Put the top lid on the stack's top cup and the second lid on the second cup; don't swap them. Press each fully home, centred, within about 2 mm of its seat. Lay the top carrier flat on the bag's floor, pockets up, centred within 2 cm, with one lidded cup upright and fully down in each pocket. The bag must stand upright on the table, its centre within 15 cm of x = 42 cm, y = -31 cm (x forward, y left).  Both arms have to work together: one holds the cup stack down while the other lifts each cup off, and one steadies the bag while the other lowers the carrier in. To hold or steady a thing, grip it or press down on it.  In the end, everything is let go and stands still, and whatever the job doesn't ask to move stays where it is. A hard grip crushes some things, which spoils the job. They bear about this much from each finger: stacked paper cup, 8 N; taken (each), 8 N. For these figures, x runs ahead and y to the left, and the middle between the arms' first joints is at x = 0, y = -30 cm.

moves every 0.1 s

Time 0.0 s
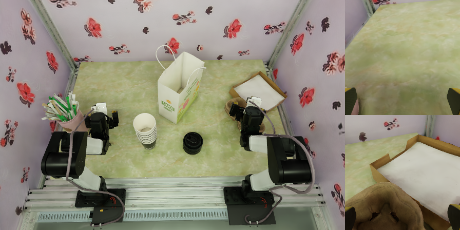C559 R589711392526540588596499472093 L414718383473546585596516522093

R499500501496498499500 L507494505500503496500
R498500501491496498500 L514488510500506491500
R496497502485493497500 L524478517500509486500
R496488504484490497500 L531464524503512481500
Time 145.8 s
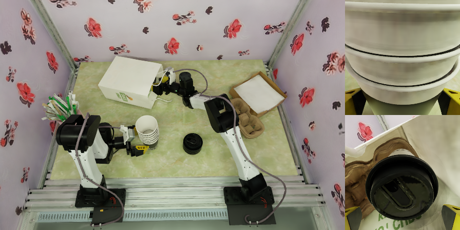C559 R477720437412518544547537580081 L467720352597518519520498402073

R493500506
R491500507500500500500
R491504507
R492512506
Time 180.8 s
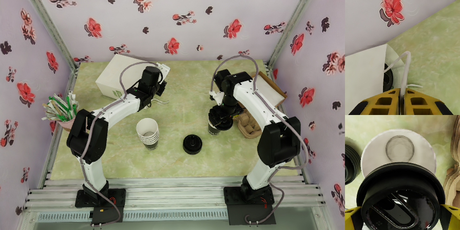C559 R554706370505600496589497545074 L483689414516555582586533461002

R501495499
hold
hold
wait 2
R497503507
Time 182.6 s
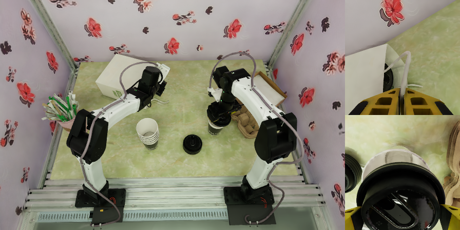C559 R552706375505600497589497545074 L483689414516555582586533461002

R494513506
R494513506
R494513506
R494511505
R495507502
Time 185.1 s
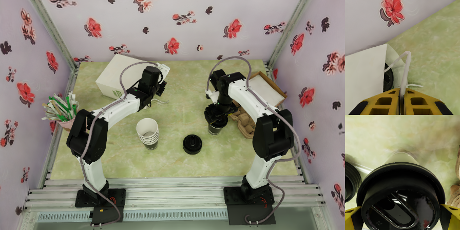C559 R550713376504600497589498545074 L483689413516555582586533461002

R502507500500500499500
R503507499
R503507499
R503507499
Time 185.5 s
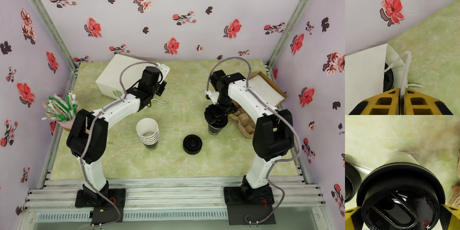C559 R550713376503600497589498545074 L483689413516555582586533461002

R503506499
R503506499
R503506499
R503506499
R503506499
R503507499
R503506499
R503506499
R503506499
R503506499
R503507499
R503507499
R503506499
R502505499 L501496500
R501503500 L501492499
R500501500 L503485497501500502498
R499500502 L504478495501501504498
R499500502500500499514 L507469492501502506498
R500500502500500499509 L509460490503502508498
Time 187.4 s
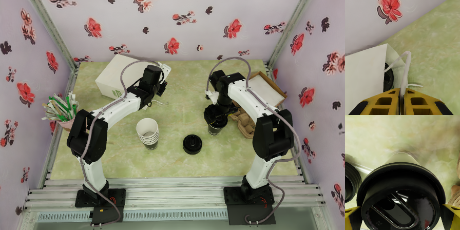C559 R550713376504600497589498545082 L484688412515559579584535458002

R500492502500500499505 L510451490505502508498
R500485502 L508443492508502506498
R499474506501501500500 L505434496511501504498
R497465508503501502500 L504426499514500503498
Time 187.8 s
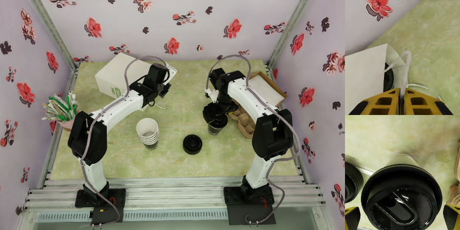C559 R549710378503600498589498545084 L488685408513565575577541451002

R494465514506501506500 L504420500516499502498
R491470518508501509500 L505419500516499501498
R487476523510502512500 L504420499516499501498
R484478528513502515500 L503422498515499500498
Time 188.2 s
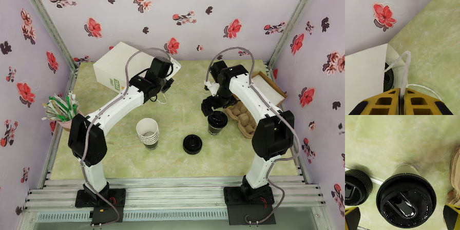C559 R546703381496600504589502545084 L491673406512562577573547450002

R481479535516502518500 L502424498515499501498
R480478540519502520500 L502425497514499501498
R480476541520502521500 L502426497514499501498
R479475540520502521500 L502429497514498501498
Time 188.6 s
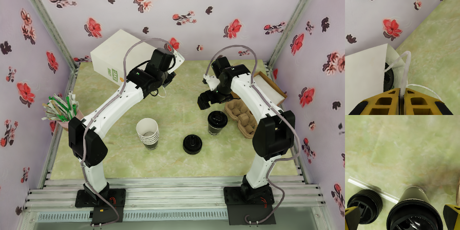C559 R540701390481597515589511544084 L493659403512559580570552451002

R479474537520501522500 L502440499512498501498
R479471536520501522500 L502449500511498501498
R479468534521500523500 L501464504509497500498
R478464534522500524500 L501477507508497500498
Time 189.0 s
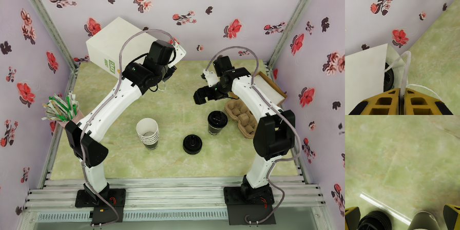C559 R534700397464590525586522545084 L494649401512556582568556452002

R478462533522500524500 L501484509507497499498
R477460534522499525500 L502483509507497498498
R477458533522499525500 L502481510508497497498
R477458532522499525500 L503479510509497497498
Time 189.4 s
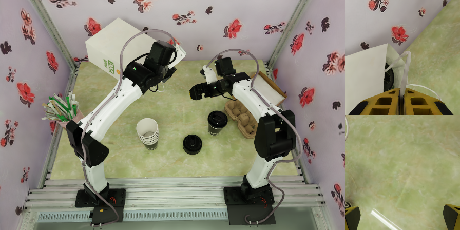C559 R528698403448578534581533548084 L493650401511557582567557452002

R477457530522498525500 L503479509509497497498
R478455530523498526500 L503479508508498496498
R478454529523498526500 L504482506507499496498
R478455528523497526500 L503487505505499496498
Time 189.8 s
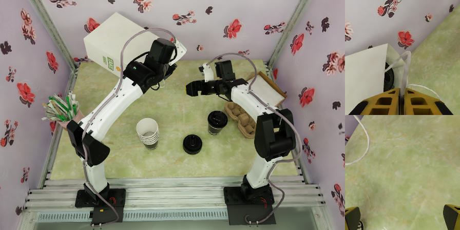C559 R522695407435564540574543552084 L493646402510552585568558456002

R478455528522497526500 L502495503503500498498
R477457527522497525500 L502499501
R477462525521497525500
R478466523520497524500 L501503499
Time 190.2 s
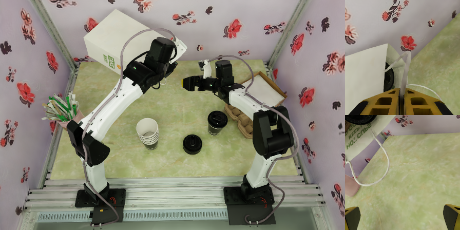C559 R516689414422541548563552558084 L494644403510549587570558459002

R478464520521496524500 L500504499
R476460517522496524500 L500504499
R476457512523496524500 L500504499
R477457509524496524500 L500504499
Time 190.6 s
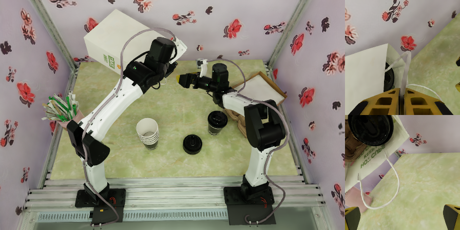C559 R509686419415519550551557565084 L494644403510549587570558459002

R480457507523497523500 L500504499
R483459505521497520500 L500504499
R486459503520498518500 L500504499
R492460503518499514500 L500503499
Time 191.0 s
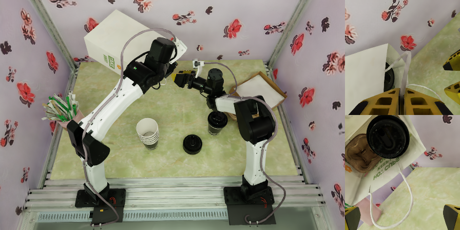C559 R504684420412502548540558571084 L494644403510549586570559458002

R494460504517500512500 L500502499
R495460505516501510500
R494460506516501509500
R492464506514501509500
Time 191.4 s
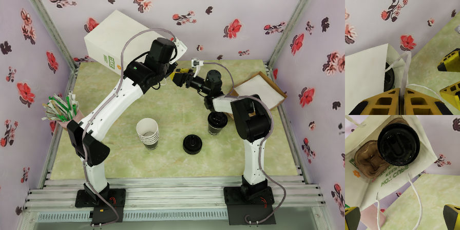C559 R501681420412494546535556575084 L494645403510549586570559458002

R493467507514502508500
R495470507512503508500
R499471507512503507500
R502471507511504506500
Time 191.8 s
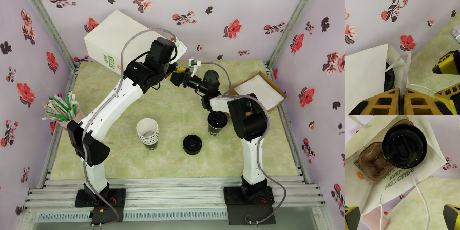C559 R499680420411490545532556576084 L494645403510549586570559458002

R504472507511504505500
R504473506510504505500
R504473507510504505500
R504473507510504505500
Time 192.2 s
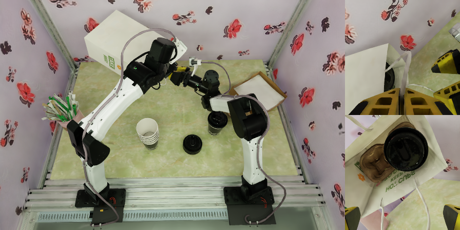C559 R499678421411488545532555577084 L494645403510549586570559458002

R504476506509504504500
R503485503506503503500
R502494502503502502500
R502498501
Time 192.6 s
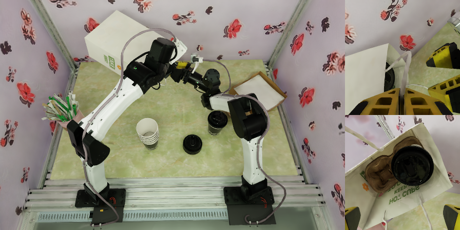C559 R500673421413482546532550580084 L494645403510550586569558458002

hold
hold
hold
R500502501
R500502501
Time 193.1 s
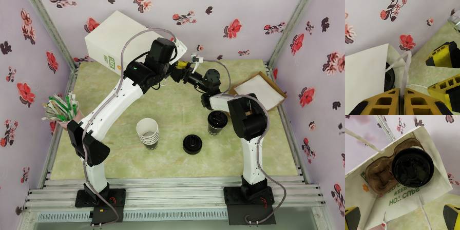C559 R500672422413481547532550580084 L494645403510550586569558458002

R500502500
hold
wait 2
R498496505501502503500 L501501499
R496492509502503506500 L501501499501500502498
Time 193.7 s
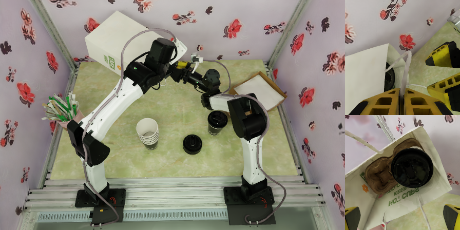C559 R500673422414481547533550580084 L494646403510550586569559457002

R491492513503504508500 L503502498502500504498
R485494513503503509500 L504500498504500505498
R480496512503502508500 L503498498505499505498
R479497511503502508500 L501495500507498505498
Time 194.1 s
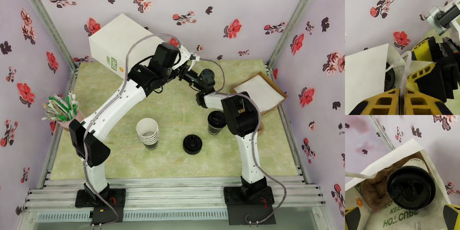C559 R496673428417474549531551580084 L497650401510553584564562453002

R485497507502502506500 L498488502508497502498
R488498505502501504500 L497484503509496502498
R489498504502501503500 L496481503510496501498
R488498505502500502500 L496481502510496501498
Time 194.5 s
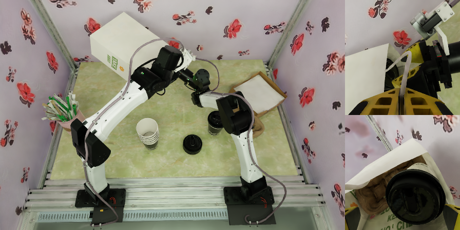C559 R492673430419470550531551580084 L498652401508552585560565454002

R490500502 L496483502508496500498
R489500501 L495480501508496499498
R489500501 L496479501508497499498
R488499502500499501500 L497480500509497499498
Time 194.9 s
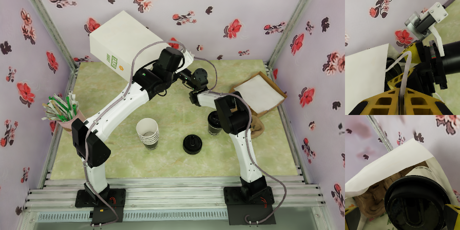C559 R490671431419468549530549582084 L498653401506550586559568456002

R488501501500499501500 L497481500508497499498
R488502501 L497481499507497498498
R491503501 L497479498506498497498
R493503501 L498479498506498497498
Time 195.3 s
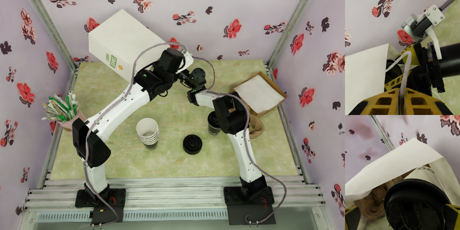C559 R488670431419466548528549583084 L498653401504549587558570458002

R495504501 L498480498505499497498
R495506501 L498483498504499497498
R495507501 L497487499503499498498
R495507500 L497491501502499498498
